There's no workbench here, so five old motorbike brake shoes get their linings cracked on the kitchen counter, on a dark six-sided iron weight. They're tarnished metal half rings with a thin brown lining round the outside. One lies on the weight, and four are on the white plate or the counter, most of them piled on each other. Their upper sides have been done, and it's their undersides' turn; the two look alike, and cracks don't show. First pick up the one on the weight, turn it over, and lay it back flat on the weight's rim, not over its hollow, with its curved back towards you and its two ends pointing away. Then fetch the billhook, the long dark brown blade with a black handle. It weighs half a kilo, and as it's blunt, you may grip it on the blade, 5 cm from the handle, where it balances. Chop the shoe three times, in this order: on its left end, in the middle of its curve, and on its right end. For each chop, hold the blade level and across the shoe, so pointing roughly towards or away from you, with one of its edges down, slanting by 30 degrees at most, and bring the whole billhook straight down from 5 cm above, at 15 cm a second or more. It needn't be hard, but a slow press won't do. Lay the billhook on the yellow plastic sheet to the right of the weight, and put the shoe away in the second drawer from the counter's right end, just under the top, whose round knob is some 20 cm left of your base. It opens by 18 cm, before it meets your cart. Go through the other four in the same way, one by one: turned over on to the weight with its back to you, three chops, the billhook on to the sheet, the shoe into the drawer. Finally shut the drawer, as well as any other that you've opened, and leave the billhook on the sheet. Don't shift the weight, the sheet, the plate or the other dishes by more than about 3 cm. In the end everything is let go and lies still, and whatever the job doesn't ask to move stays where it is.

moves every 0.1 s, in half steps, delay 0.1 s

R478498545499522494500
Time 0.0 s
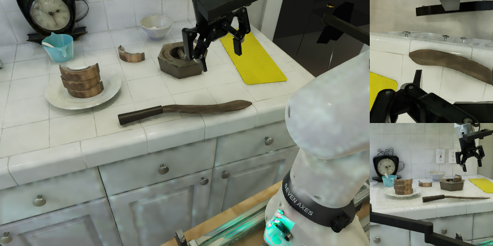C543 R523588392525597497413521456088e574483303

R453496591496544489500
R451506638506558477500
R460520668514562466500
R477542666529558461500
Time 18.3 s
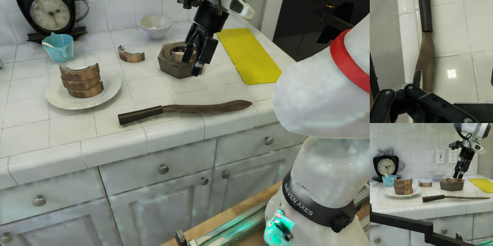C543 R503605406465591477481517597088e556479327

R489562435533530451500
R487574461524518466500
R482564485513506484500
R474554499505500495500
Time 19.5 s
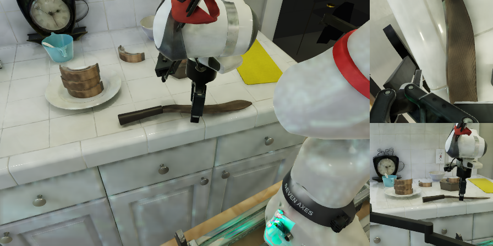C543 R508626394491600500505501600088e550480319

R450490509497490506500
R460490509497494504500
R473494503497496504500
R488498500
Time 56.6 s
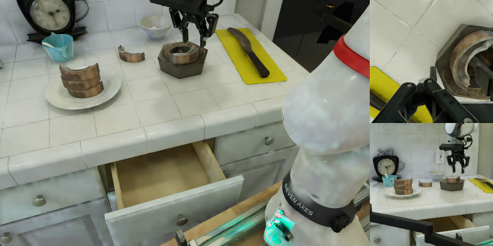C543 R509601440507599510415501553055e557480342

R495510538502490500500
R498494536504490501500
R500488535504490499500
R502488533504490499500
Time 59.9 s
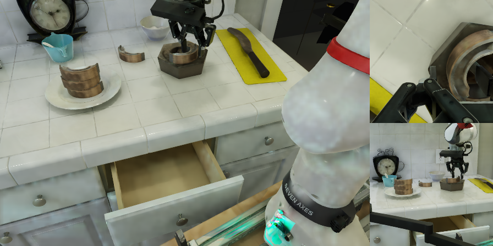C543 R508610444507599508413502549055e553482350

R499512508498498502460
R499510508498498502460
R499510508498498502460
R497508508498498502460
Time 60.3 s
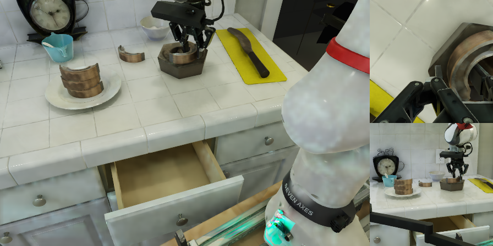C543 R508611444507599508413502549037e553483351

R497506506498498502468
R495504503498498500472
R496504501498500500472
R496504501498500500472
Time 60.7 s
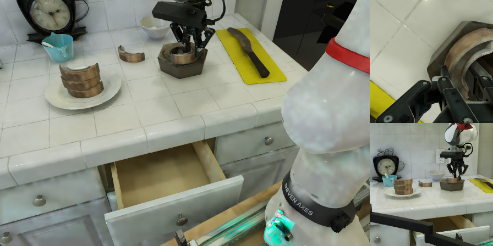C543 R508611445506599508412502548028e553483352

R496504499
R498504498
R498504498
R499504496
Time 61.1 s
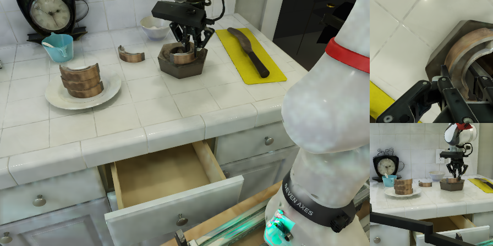C543 R508611446506600508412502548028e553483352

R497472493
R495442491
R472428454500486498490
R446418415503474496490
R432430370505464497490
R431446340505460495490
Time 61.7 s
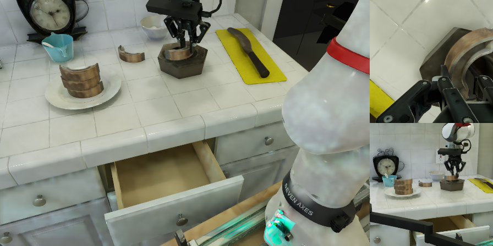C543 R502606442506600507409503541028e553482349

R448470322507462495490
R465484319507464495490
R481498320507466495490
R488506325509468497490
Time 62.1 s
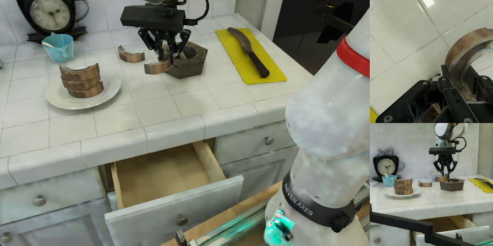C543 R490604419507599508403505522027e555480337

R491516330510470500490
R495520335510472500490
R500526338512474500490
R502530340512478500490
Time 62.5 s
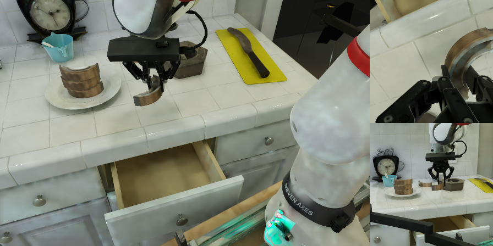C543 R484609393508599509400507504027e558479327

R505534343512480502490
R509538347512482502490
R510540351512482502490
R509542355512482502490
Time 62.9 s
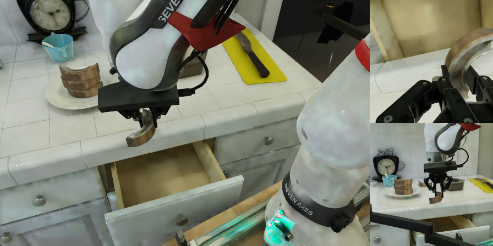C543 R481616368508599511401509490027e561479320

R511524404511488504490
R515508452509496506490
R514496492509502506490
R512490510507504505490
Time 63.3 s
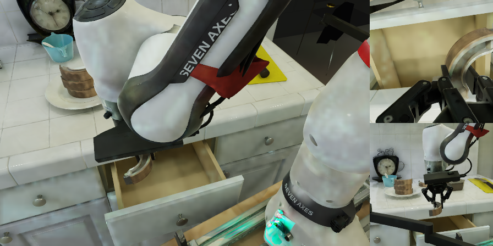C543 R481622352507599513402510482027e561479317

R512488512507504505490
R512488512507504505490
R512488510507504505490
R510490510508504503490
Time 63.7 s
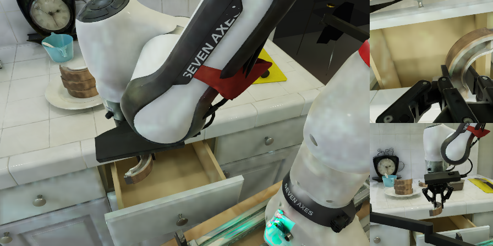C543 R482622352506599514402509483027e562479317

R507492505
R502496502
hold
R497502495
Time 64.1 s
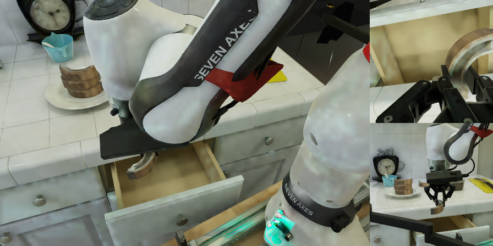C543 R483620354505598517401508485027e565480314

R497504495
R498504498
R498504498
hold
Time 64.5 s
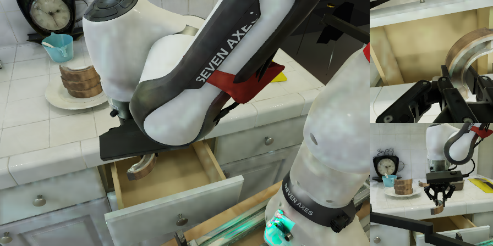C543 R483620353505598517401508485027e565480314

hold
hold
hold
hold
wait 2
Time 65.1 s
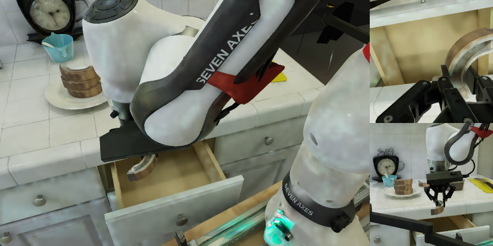C543 R483620353505598517402508485027e565480314

R496498501
R496498501
R496498501
R495542505
R492586509
R497606508
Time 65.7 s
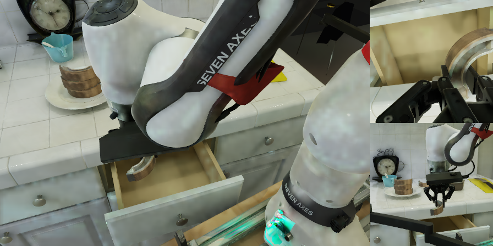C543 R483621353505598518402508484027e564480315

R500610500492502499490
R499600496488502498490
R492588497490502500490
R486604500492502501490
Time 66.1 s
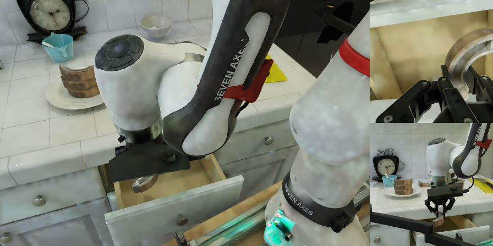C543 R484636356505598520402509483027e548481331

R486624502492504501490
R489646504492504501490e379600682
R495664507490506498490
R495640503493504495490
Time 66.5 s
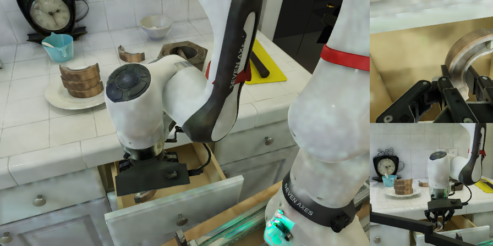C543 R483651357503598519402506483027e535488352

R494610501495504495490
R489570502
R489542504
R495520507
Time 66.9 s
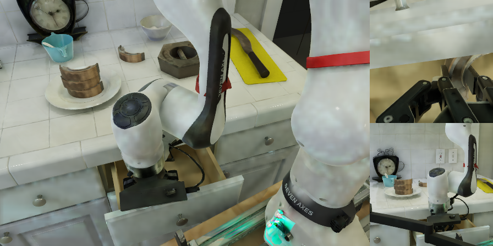C543 R483667357505599514401507484027e524501367

R499508508
R503500509506500499490
R505498509507498497490
R505498509507498497490
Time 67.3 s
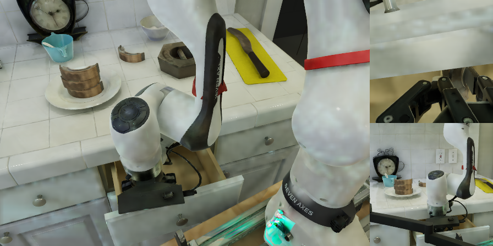C543 R482669356504599514401506485027e522503368

R505498509
R505498507
R503496507
R503496505
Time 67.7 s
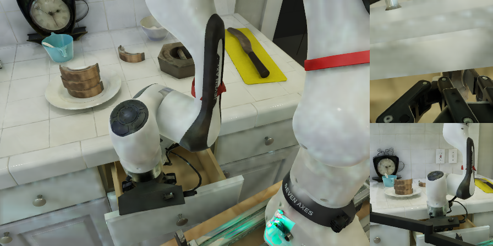C543 R482669357505599516402508484027e521503368

R503496505
R503496505
R503496505
R503496505
R504496503
R502496500
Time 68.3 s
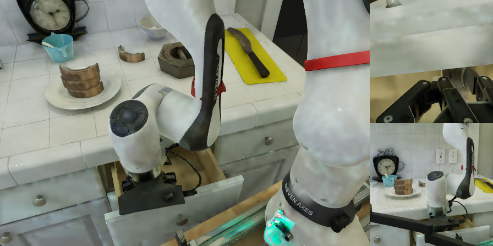C543 R482669357505598517402508484027e521503367

R502496498
R501496496
R501498494
R501498494
R503498494
R503498494
R501498496
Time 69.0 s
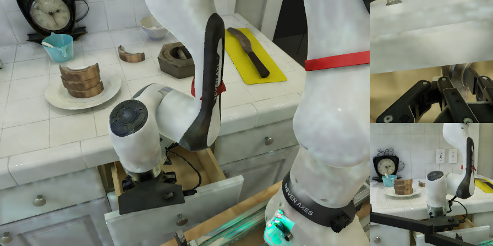C543 R482669358505598517402508484027e521503367

hold
hold
hold
R498500498498500502514
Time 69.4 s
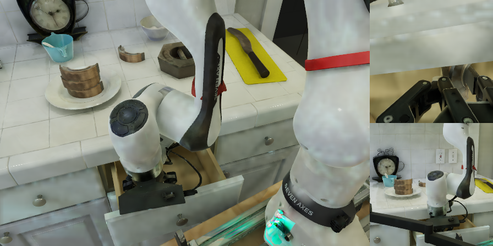C543 R482669358506598517402508484027e521503367

R498500498498500502513
R498500498498500502513
R500500498498500500506
hold
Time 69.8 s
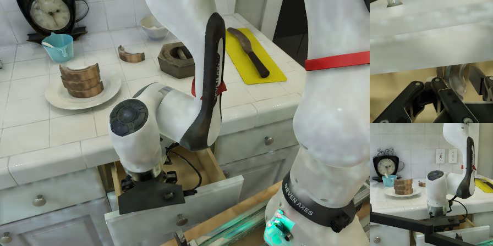C543 R482669358505598517402508484040e522503367

hold
hold
hold
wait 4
R500500500
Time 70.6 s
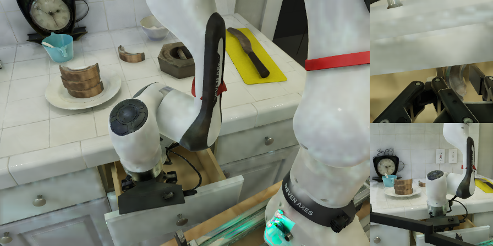C543 R482669357505598517402508484040e522502367

R500464498
R501430494
R501380492
R505344495
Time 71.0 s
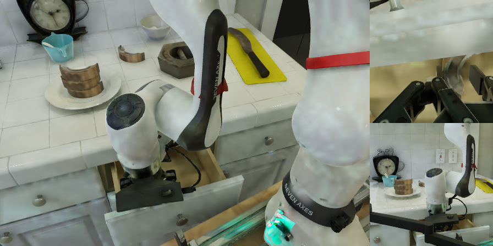C543 R482667356506599514402509485040e523501366

R510346500508498503500
R517362505511496504500
R523382508512496502500
R521396508512496502500
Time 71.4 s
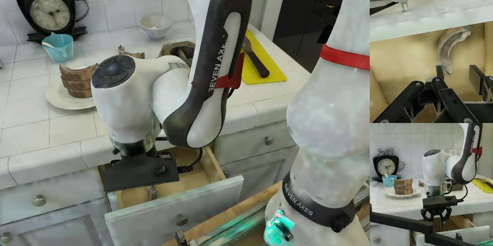C543 R480647354506599512401508485040e537486350

R510374510509490504515
R500350514509484506515
R478356533507458507512e635490369
R456372551502436511500
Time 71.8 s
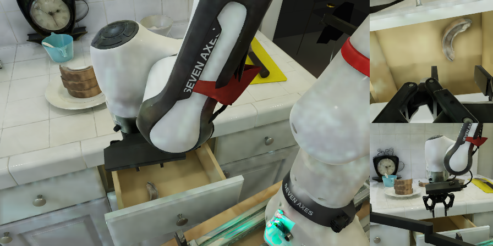C543 R482630355505599513402507482054e552480324

R452406565496422509500
R453438569489418504500
R445454568486416500500
R436460564482414499500
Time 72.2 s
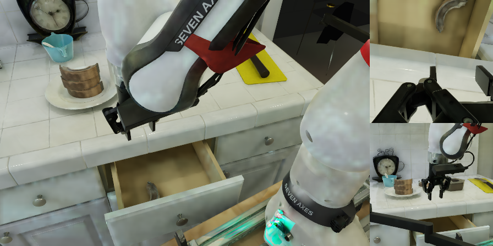C543 R476615367494599513415502447055e564479318

R430462561480414497500
R428464560476414496500
R426464564476414498500
R423464570474412499500
